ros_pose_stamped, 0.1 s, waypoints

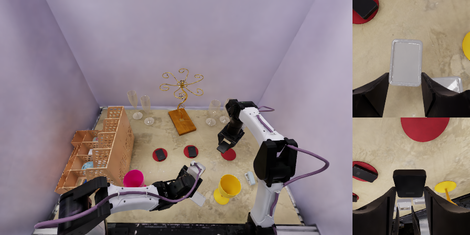R 370 -253 125, 0 -1 -100, -70 -71 1, 43. L 212 -66 61, 63 -52 -58, -66 -75 -4, 49. Camera -54 9 814, 67 -1 -74, -1 -100 0
right_pose: {position: {x: 0.3704, y: -0.2527, z: 0.1245}, orientation: {x: 0.924, y: -0.381, z: 0.003, w: 0.004}}
right_gripper: {position: 0.0429}
left_pose: {position: {x: 0.2123, y: -0.0659, z: 0.0612}, orientation: {x: 0.828, y: -0.324, z: 0.435, w: 0.144}}
left_gripper: {position: 0.0486}

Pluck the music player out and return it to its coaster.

right_pose: {position: {x: 0.3856, y: -0.2838, z: 0.0829}, orientation: {x: 0.938, y: -0.347, z: 0.003, w: -0.001}}
right_gripper: {position: 0.0326}
left_pose: {position: {x: 0.1865, y: -0.0297, z: 0.0711}, orientation: {x: 0.838, y: -0.236, z: 0.475, w: 0.124}}
left_gripper: {position: 0.0368}
